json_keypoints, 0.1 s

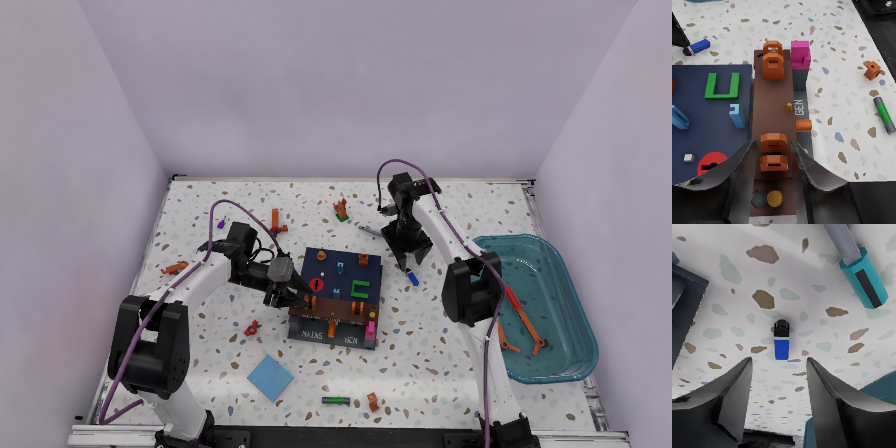R 434 -166 49, -1 1 -100, 45 -89 -2, 44. L 293 91 142, -14 -95 -27, -99 14 1, 29. Camera -94 14 996, 56 1 -83, 1 -100 -1
{"right": {"points": [435.2, -167.5, 168.8, 419.5, -137.5, 49.4, 448.1, -194.3, 48.3]}, "left": {"points": [309.7, 205.5, 175.3, 268.7, 94.8, 142.7, 316.8, 87.9, 142.2]}}

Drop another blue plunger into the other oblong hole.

{"right": {"points": [438.0, -165.7, 151.8, 423.2, -136.1, 32.0, 452.1, -193.5, 31.5]}, "left": {"points": [309.7, 205.5, 175.3, 268.4, 94.9, 142.7, 317.2, 87.8, 142.2]}}
